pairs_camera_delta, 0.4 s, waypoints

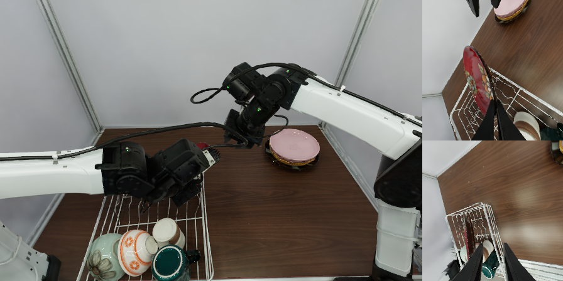R 59 5 612, -32 46 83, 90 43 11, 30. L -57 97 569, 24 8 97, 57 79 -21, 4. Camera 657, -1 -77 -63

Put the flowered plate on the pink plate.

R: position x=-22 y=+0 z=-30 rotation rx=+3.0 ry=-2.0 rz=-1.1 grip=+1 | L: position x=+4 y=-12 z=+18 rotation rx=+16.5 ry=-2.5 rz=+1.9 grip=-4
